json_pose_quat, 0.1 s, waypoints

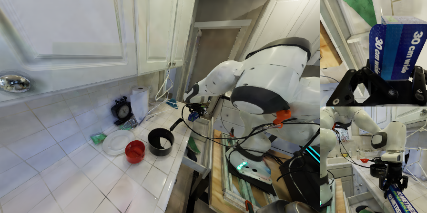R 335 -237 80, -13 -15 -98, 97 -22 -10, 72. Camera 321 561 584, 39 -76 -51, -87 -49 7
{"arm": {"position": [0.335, -0.237, 0.080], "rotation": [0.017, 0.774, 0.624, -0.100], "gripper": 0.072}}

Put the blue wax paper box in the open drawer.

{"arm": {"position": [0.291, -0.274, 0.072], "rotation": [0.021, 0.743, 0.662, -0.094], "gripper": 0.031}}
